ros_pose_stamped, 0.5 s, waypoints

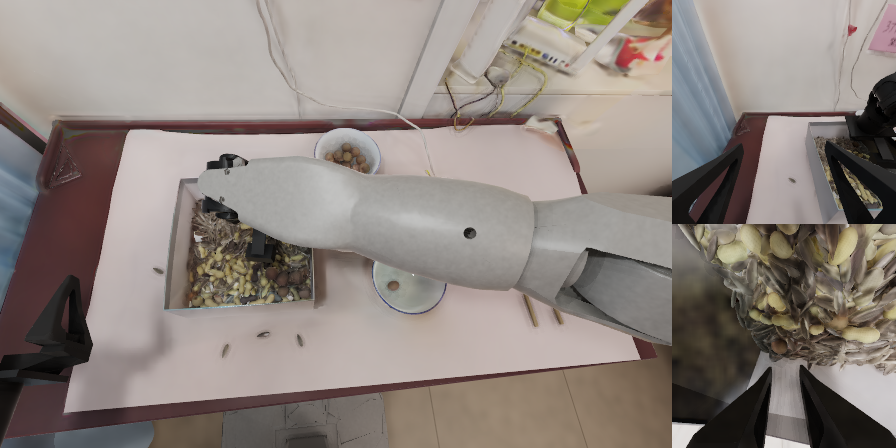R 563 43 68, 35 -20 -91, 15 98 -16, 31. L 378 295 244, 99 1 -14, 1 -100 0, 89. Camera 298 3 603, 38 -11 -92, -6 -99 10
right_pose: {position: {x: 0.5629, y: 0.0432, z: 0.0681}, orientation: {x: 0.059, y: 0.977, z: -0.093, w: 0.185}}
right_gripper: {position: 0.0305}
left_pose: {position: {x: 0.3777, y: 0.2949, z: 0.2442}, orientation: {x: -0.755, y: -0.002, z: -0.655, w: 0.002}}
left_gripper: {position: 0.0890}

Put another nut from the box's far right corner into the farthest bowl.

right_pose: {position: {x: 0.5641, y: 0.0278, z: 0.0285}, orientation: {x: 0.062, y: 0.975, z: -0.099, w: 0.189}}
right_gripper: {position: 0.0318}
left_pose: {position: {x: 0.3777, y: 0.2951, z: 0.2440}, orientation: {x: -0.755, y: -0.003, z: -0.655, w: 0.002}}
left_gripper: {position: 0.0889}
